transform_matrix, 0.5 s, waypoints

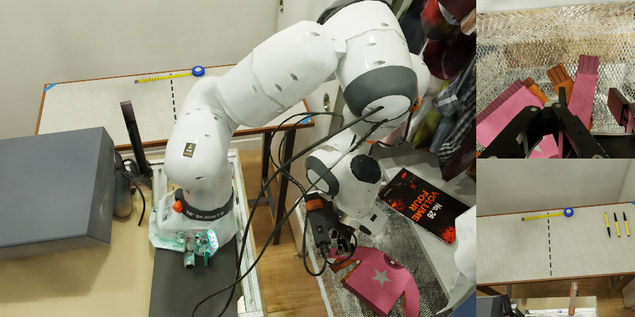R 4 -341 -108, 0 0 -100, 100 5 0, 48. Camera -564 -47 932, 65 -2 -76, -3 -100 0
matrix: -0.049 0.999 0.002 0.004 0.999 0.049 0.004 -0.341 0.004 0.002 -1.000 -0.108; gripper: 0.048

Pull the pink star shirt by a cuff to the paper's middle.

matrix: 0.031 1.000 0.000 0.014 1.000 -0.031 0.000 -0.335 0.000 0.000 -1.000 -0.118
